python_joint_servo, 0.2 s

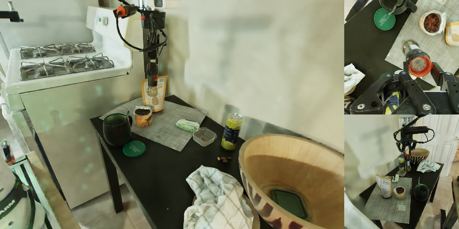R joints 11 -7 -2 -124 0 118 53, 507 75 311, 0 1 -100, 71 71 0, 43. Camera 102 -418 505, 61 59 -53, 72 -70 4
arm.servo_j([0.188, -0.127, -0.042, -2.165, -0.003, 2.051, 0.929])
arm.gripper.move(0.043)

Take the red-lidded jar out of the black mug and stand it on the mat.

arm.servo_j([0.177, -0.021, -0.058, -2.159, 0.017, 2.153, 0.863])
arm.gripper.move(0.002)
